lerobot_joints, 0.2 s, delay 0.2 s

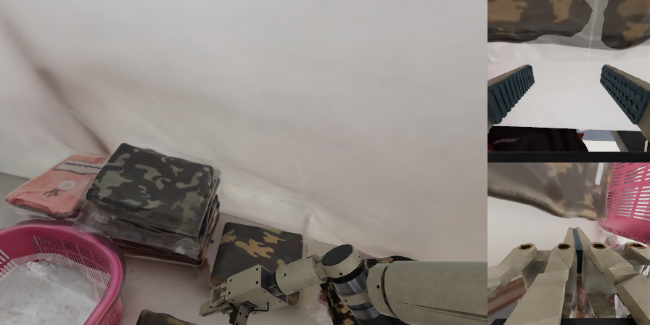R joints -118 -110 -72 70 68 32 147, 617 78 82, 5 73 -68, 5 68 73, 0. L joints -43 95 10 -104 97 -81 87, 378 159 63, 4 -2 -100, -28 -96 1, 70. Base. Camera 408 1 627, 80 0 -60, 0 -100 0
{"right_j1.pos": -118.2, "right_j2.pos": -109.8, "right_j3.pos": -71.9, "right_j4.pos": 69.5, "right_j5.pos": 67.9, "right_j6.pos": 31.9, "right_j7.pos": 146.8, "right_grip.pos": 0, "left_j1.pos": -43.5, "left_j2.pos": 95.2, "left_j3.pos": 10.2, "left_j4.pos": -103.7, "left_j5.pos": 97.4, "left_j6.pos": -80.7, "left_j7.pos": 86.6, "left_grip.pos": 93, "forward.pos": 0.0, "left.pos": 0.0, "turn_left.pos": 0.0}

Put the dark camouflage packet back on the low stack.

{"right_j1.pos": -124.8, "right_j2.pos": -110.5, "right_j3.pos": -73.8, "right_j4.pos": 64.6, "right_j5.pos": 68.6, "right_j6.pos": 31.5, "right_j7.pos": 144.9, "right_grip.pos": 0, "left_j1.pos": -39.5, "left_j2.pos": 94.8, "left_j3.pos": 15.0, "left_j4.pos": -102.4, "left_j5.pos": 102.7, "left_j6.pos": -77.3, "left_j7.pos": 86.8, "left_grip.pos": 92, "forward.pos": 0.0, "left.pos": 0.0, "turn_left.pos": 0.0}
